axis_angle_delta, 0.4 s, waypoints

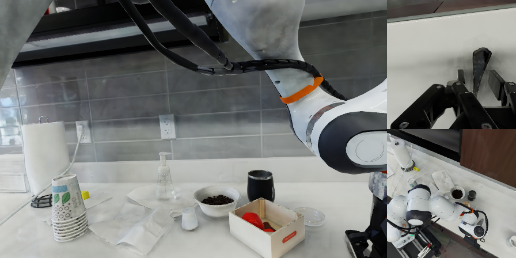R 408 -437 25, 14 3 -99, -17 99 1, 33. Camera -15 -303 346, 88 46 -11, 45 -89 -7

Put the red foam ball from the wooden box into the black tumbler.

position: 0.2 0.7 5.9; rotation: -0.12 0.67 -0.73 2.1; gripper: 6.0
